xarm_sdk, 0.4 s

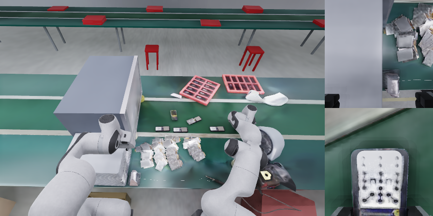R 714 -670 20, 14 -6 -99, 39 92 -1, 49. L 322 273 302, -3 -1 -100, -1 -100 1, 78. Camera -96 17 1131, 67 0 -74, 1 -100 1
right.set_servo_cartesian([714.3, -670.3, 20.1, -179.7, 8.7, 157.0])
right.set_gripper_position(534)
left.set_servo_cartesian([322.0, 272.8, 301.5, 179.5, 1.9, -0.3])
left.set_gripper_position(850)

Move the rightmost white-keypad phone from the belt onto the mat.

right.set_servo_cartesian([697.1, -600.3, 69.7, -179.7, 8.0, 157.3])
right.set_gripper_position(510)
